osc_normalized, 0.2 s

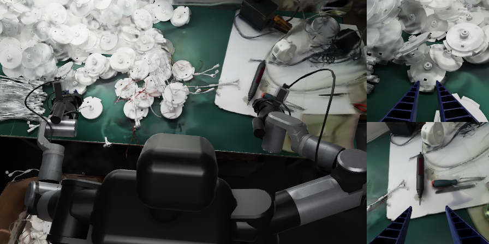R 467 -348 173, 71 -12 -69, -33 -93 -17, 60. L 500 475 75, 81 17 -56, 21 -98 0, 31. Camera -39 -38 1320, 33 1 -94, 7 -100 1

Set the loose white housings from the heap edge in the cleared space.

[0.000, 0.000, 0.000, 0.000, 0.000, 0.000, -0.15, 0.101, 0.030, -0.088, -0.001, -0.017, -0.097, 0.39]
